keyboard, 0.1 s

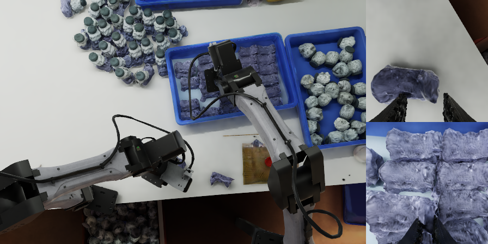R 107 885 333, -8 91 42, 98 0 18, 11. L -36 902 43, 33 93 -16, -47 1 -88, 34. Camera 952, 0 98 21, 100 0 0

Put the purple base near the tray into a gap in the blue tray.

R> x11 L> f2 s1
